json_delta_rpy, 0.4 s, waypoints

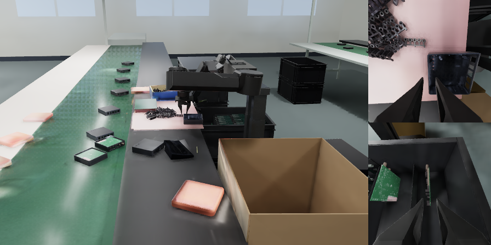R 165 -554 -178, 5 71 -70, 100 -8 0, 27. L 290 -61 60, -1 -14 -99, -99 12 -1, 25. Camera 475 1723 650, -10 -93 -34, -99 10 0

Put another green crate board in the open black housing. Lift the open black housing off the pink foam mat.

{"right": {"position": {"x": -0.2, "y": 4.4, "z": -11.3}, "rotation": {"roll": -0.4, "pitch": -0.4, "yaw": 0.0}, "grip": 0.28}, "left": {"position": {"x": 1.1, "y": 1.2, "z": -17.3}, "rotation": {"roll": -0.5, "pitch": 0.4, "yaw": 1.0}, "grip": 0.26}}
